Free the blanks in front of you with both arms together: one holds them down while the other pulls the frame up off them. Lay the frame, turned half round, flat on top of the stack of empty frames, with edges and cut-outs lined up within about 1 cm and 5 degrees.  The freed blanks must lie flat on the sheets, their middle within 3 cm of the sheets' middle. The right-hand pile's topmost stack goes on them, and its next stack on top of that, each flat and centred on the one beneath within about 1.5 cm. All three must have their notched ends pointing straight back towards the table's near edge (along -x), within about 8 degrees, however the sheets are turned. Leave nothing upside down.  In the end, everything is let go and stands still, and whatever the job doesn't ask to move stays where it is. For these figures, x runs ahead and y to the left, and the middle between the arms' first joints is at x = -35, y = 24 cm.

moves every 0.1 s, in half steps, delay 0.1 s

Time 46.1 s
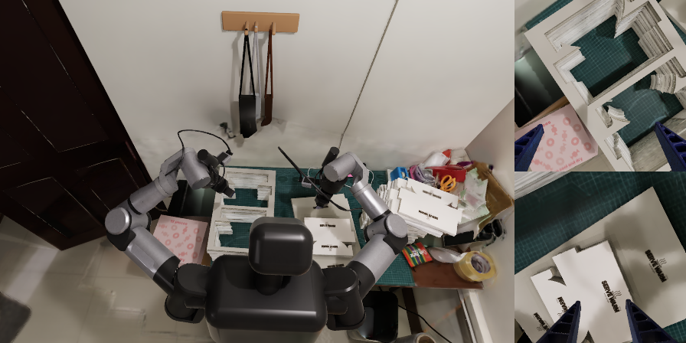C557 R572793398478598504545507589042e612738341 L471761398525591534580500440103e406720343

R559462524517544516500e535528456
R573460522517546514500e533524455
R584458517517546514500e532522451
R597456511518548511500e531520449
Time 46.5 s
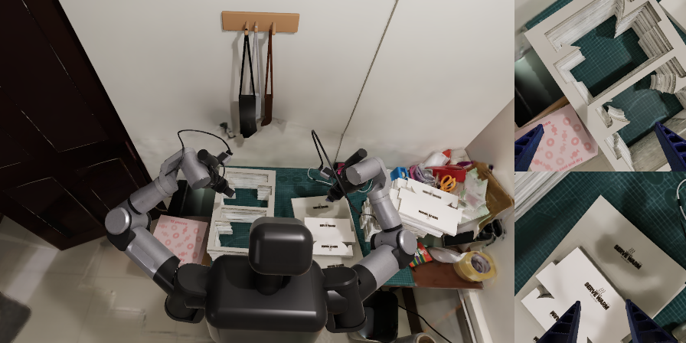C557 R586785403472593524571503571042e619743332 L471761398525591534580500440103e406720343

R607452504517550509500e530518447
R613450496517550508500e528514446
R620450490517552508500e527510444
R623448480518550505500e525508443
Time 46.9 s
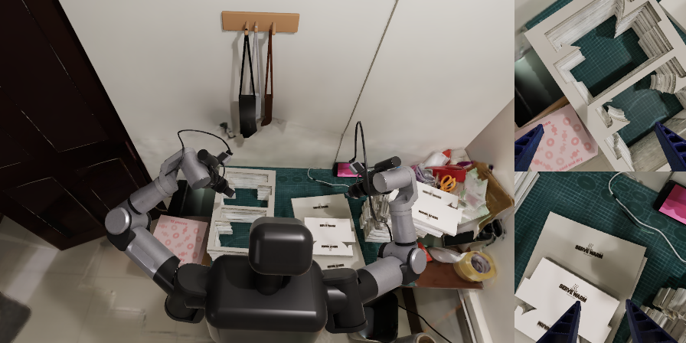C557 R608775403479587545591501541042e625746321 L471761398525591534580500440103e406720343

R623446472518550503500e523506443
R623444464517548501500e520502446
R621444456517546501500e518500447
R614444450516544499500e516498447
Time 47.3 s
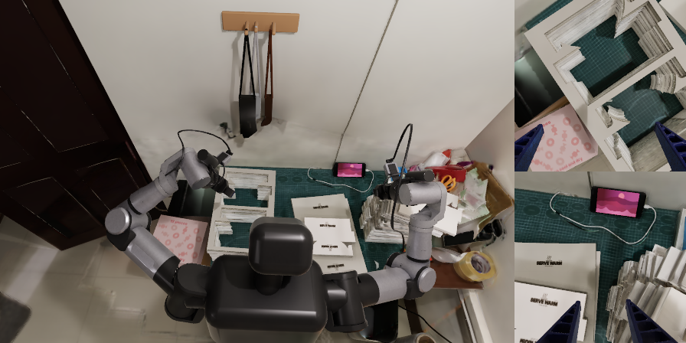C557 R630765398493580559599500512042e628747312 L471761398525591534580500440103e406720343

R607442446516542497500e514496450
R598442444516540497500e512494455
R589444442516538497500e510492457
R581446441513534496500e509492460
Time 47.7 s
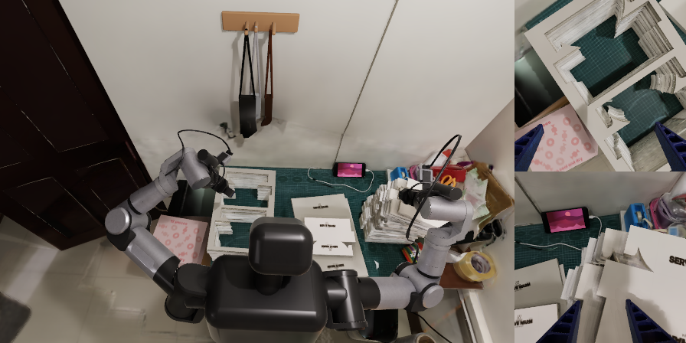C557 R651753387512572568599499483042e631746302 L471761398525591534580500440103e406720343

R571448444512530497500e506490465
R560454447512528497500e506490469
R552460451510524497500e504492472
R542464458507518496500e504492478
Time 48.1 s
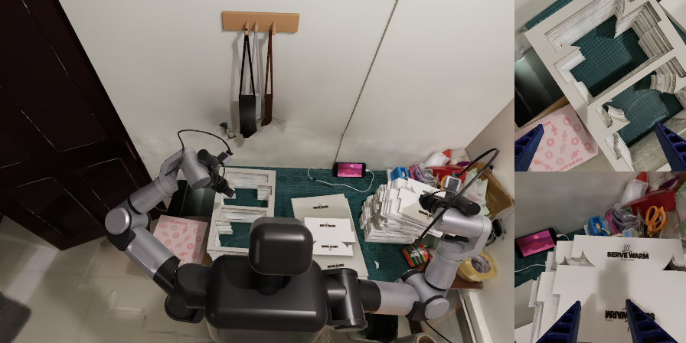C557 R665741376530565570592500461042e632745295 L471761398525591534580500440103e406720343

R534470467508516498500e501494483
R522480475506512498500e500496487
R514490483502506499500e500498492
R506496492e501498498
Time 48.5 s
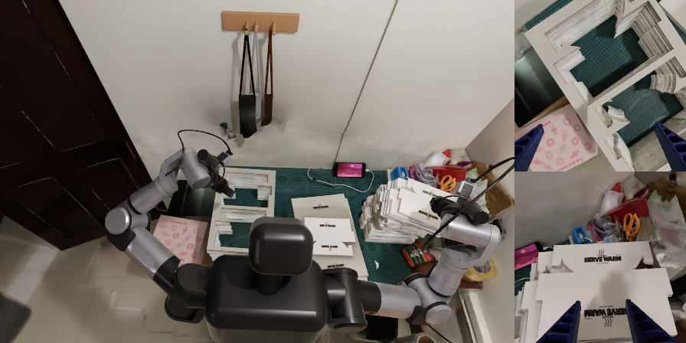C557 R670737371536562570589500455042e633744292 L471761398525591534580500440103e406720343

R503500497
hold
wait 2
R507508510500502500505
R513518523498502501505
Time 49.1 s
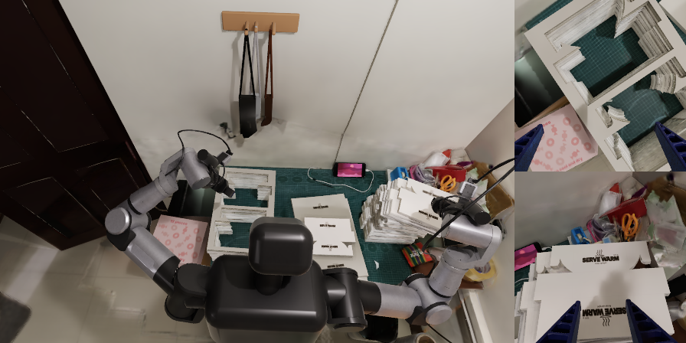C557 R671737371536562570589500454044e633743292 L471761398525591534580500440103e406720343

R523536550498498501516e504484493
R533550571496498501514e506476498
R541566577493500504523
R543566583495498504516
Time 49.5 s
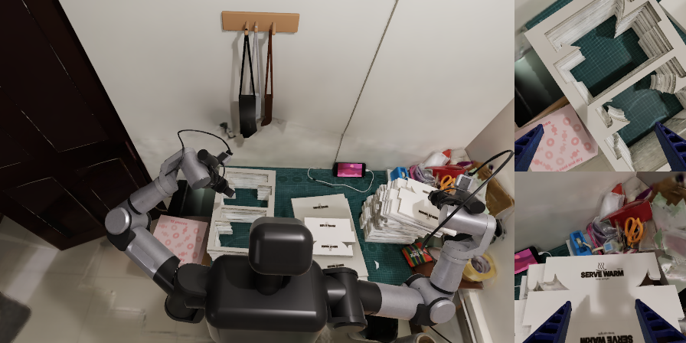C557 R677746385535563569589500455066e633740295 L471761398525591534580500440103e406720343

R544564585494498502523
R542564586494500502516
R541564582495500504523
R540568580495498504516
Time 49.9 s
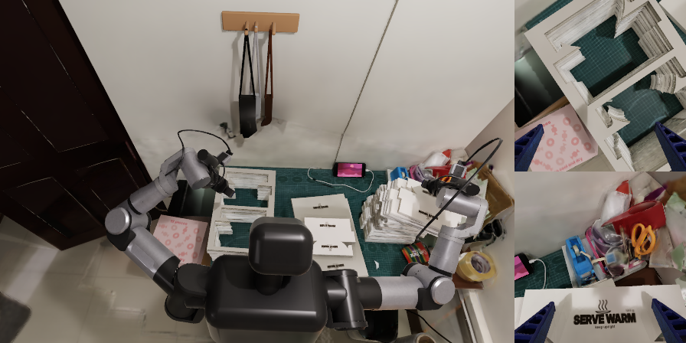C557 R686759403533566568590499457094e633736305 L471761398525591534580500440103e406720343

R524558547497500503509
R507550517
R501536502
R499530498
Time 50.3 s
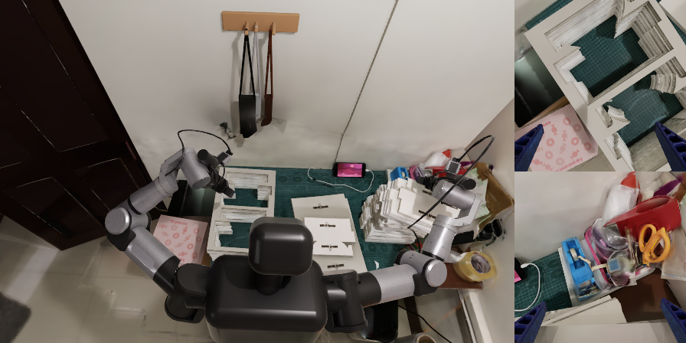C557 R688769409532567567590500457103e631736312 L471761398525591534580500440103e406720343

R496514487
R491504476
R482500461
R477502450
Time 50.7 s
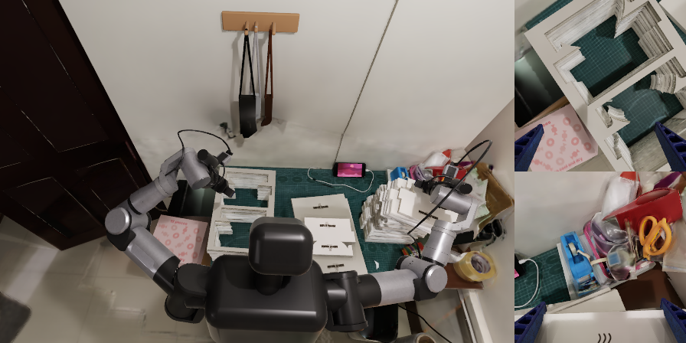C557 R687770405532566568590500457103e632740307 L471761398525591534580500440103e406720343

R475508445
R476508447
R482508459
R487508470
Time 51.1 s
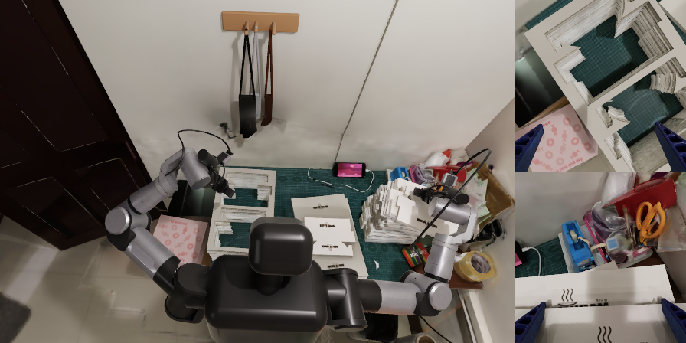C557 R682770396532566567590500457103e633742298 L471761398525591534580500440103e406720343

R494494487
R499480496
R498454492504500507500
R492438486510502512500
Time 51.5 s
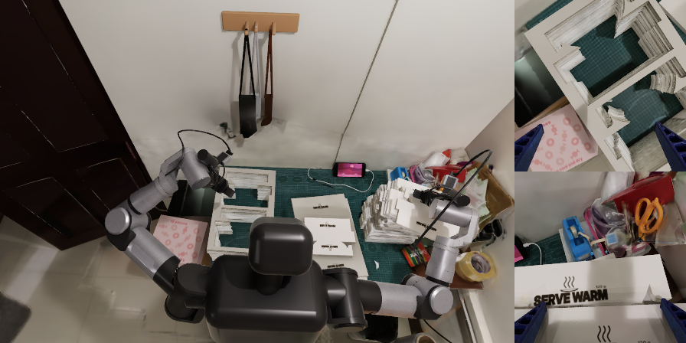C557 R681766394530567568590502457103e633743294 L471761398525591534580500440103e406720343

R480448454518506526490
R464470427526508540490
R464482413530510545486
R462476413529510543491
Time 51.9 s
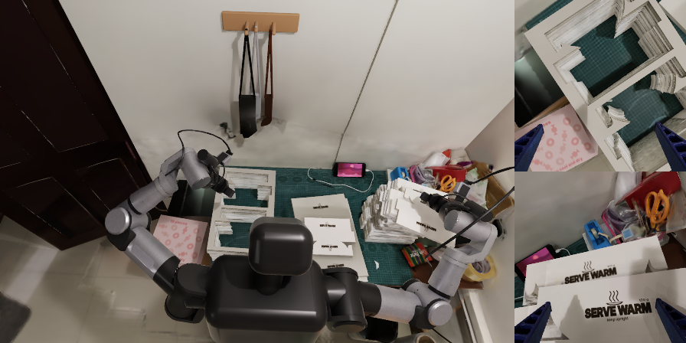C557 R674758382517561577584532456090e631748288 L471761398525591534580500440103e406720343

R464476413529510543487
R464478413529510543491
R469486417530510545487
R476490424529510543491
